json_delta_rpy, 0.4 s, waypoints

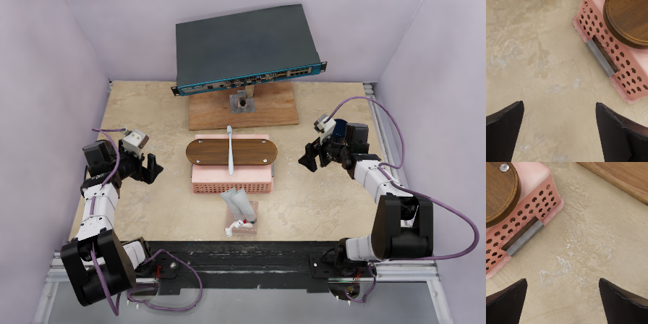R 345 -215 112, 56 63 -54, 70 -71 -9, 72. L 300 304 128, 73 -46 -51, -51 -86 5, 75. Camera -160 17 970, 48 -1 -88, 0 -100 1

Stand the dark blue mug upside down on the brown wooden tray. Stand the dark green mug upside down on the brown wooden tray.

{"right": {"position": {"x": 12.1, "y": -60.4, "z": -21.0}, "rotation": {"roll": -3.4, "pitch": 0.0, "yaw": -24.8}, "grip": 0.63}, "left": {"position": {"x": -6.3, "y": 58.2, "z": -27.8}, "rotation": {"roll": 2.4, "pitch": 2.4, "yaw": 23.9}, "grip": 0.68}}
